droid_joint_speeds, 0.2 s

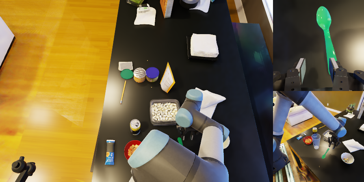R joints -215 -58 103 -112 -108 148, 447 -238 74, -48 -4 -88, -2 100 -3, 36. Camera 199 46 1116, 46 0 -89, 0 -100 0

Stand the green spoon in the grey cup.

[0.17, 0.05, 0.00, 0.12, -0.15, -0.14, 0.58]
